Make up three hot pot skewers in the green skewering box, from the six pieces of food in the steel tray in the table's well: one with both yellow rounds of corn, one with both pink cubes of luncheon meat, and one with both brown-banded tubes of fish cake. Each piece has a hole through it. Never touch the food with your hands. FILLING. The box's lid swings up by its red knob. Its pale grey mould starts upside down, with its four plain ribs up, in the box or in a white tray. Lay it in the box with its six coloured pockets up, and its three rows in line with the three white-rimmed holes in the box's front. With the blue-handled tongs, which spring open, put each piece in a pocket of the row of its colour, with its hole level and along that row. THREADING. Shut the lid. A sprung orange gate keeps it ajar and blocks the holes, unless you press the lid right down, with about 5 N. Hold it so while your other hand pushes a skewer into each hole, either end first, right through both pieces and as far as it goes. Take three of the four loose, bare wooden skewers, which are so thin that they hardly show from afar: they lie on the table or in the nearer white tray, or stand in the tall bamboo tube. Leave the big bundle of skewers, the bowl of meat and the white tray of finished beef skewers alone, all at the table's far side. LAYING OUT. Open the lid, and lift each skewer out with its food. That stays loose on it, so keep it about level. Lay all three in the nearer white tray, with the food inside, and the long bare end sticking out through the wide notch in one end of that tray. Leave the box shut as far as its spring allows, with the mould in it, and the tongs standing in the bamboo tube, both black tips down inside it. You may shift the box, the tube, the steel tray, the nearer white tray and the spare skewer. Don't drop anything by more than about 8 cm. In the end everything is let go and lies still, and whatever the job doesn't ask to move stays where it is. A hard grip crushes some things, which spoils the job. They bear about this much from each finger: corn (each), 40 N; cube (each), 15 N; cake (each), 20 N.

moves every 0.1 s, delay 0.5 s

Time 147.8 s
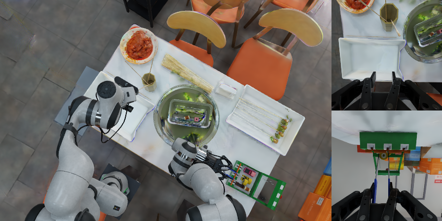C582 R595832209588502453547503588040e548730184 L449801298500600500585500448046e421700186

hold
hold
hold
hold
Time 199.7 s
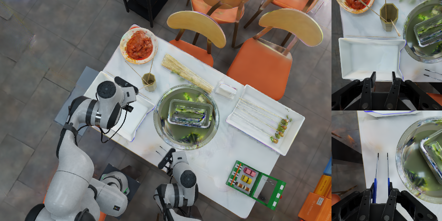C582 R513842228485598514562498578040e543700134 L449801298500600500585500448046e421700186

R504529499
R506531498
R507531497
R507531497
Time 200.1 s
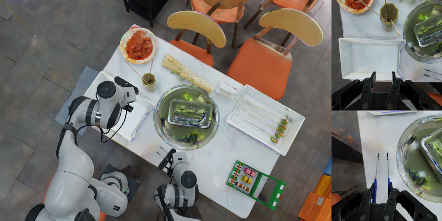C582 R513843226485598514563499578040e543700135 L449801298500600500585500448046e421700186

R506531498
R505532499
R504532499
R502527500
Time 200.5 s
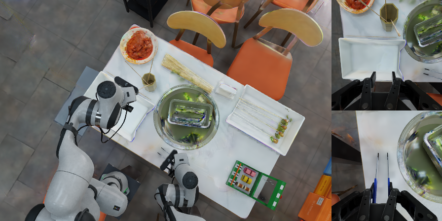C582 R515849225484598514563499578040e542701138 L449801298500600500585500448046e421700186

R501525501
R501523502
R501522503
R500520504
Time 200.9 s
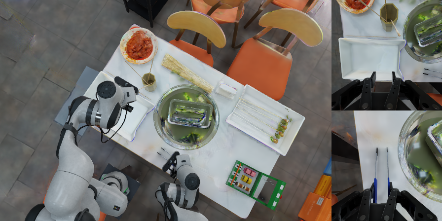C582 R518855223484598514563499578040e542702143 L449801298500600500585500448046e421700186

R500519504
R499519505
R498519505
R498520506
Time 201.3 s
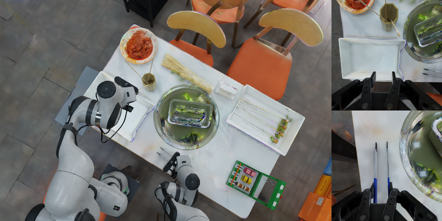C582 R519859222485598514563499578040e541704148 L449801298500600500585500448046e421700186

R498517506
R497515506
R497512506
R497510506
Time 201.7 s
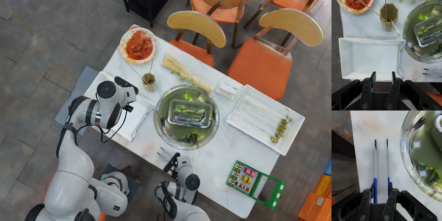C582 R520862221485598514562498578040e542705151 L449801298500600500585500448046e421700186

R497509506
R497509506
R497509505
R498508504
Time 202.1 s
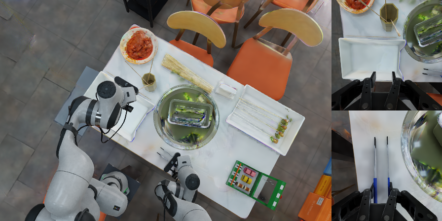C582 R520864221485598514562498578040e542706154 L449801298500600500585500448046e421700186

R499505502
hold
hold
R500497500
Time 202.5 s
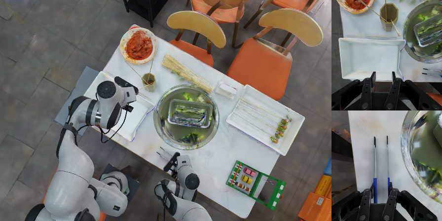C582 R519865222485598514562498578040e542707155 L449801298500600500585500448046e421700186

R500496499
R501496499
R501497499
R501497499
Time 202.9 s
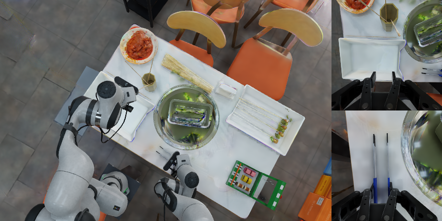C582 R519868223485598514562498578040e542709159 L449801298500600500585500448046e421700186

R501497499
R501497499
R501497499
R501497498
R501498498
R501499497
R500500496
R500500496
R500500497
hold
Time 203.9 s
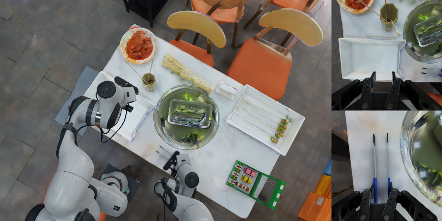C582 R519867224485598515562498578040e542708158 L449801298500600500585500448046e421700186

hold
hold
hold
R498500500500500500527
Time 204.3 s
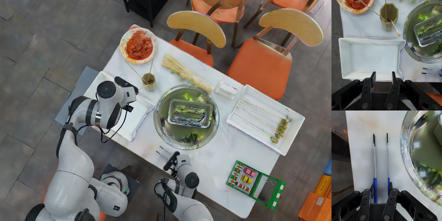C582 R519867223485598515562498578040e542708158 L449801298500600500585500448046e421700186

R499500501500501500526
R499500501500501500525
R499500501500501500512
hold
hold
